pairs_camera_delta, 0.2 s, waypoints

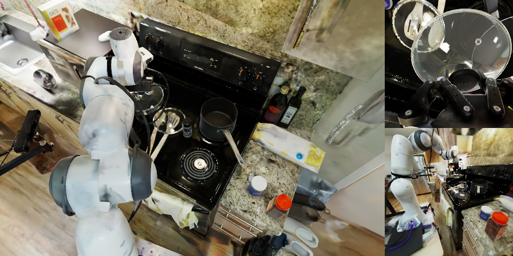R -238 -175 1012, -3 37 93, -100 3 -4, 55. Camera 990, -1 -57 -82

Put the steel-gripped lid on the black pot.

position x=-22 y=+2 z=-1 rotation rx=+1.0 ry=-0.2 rz=-1.0 grip=-41
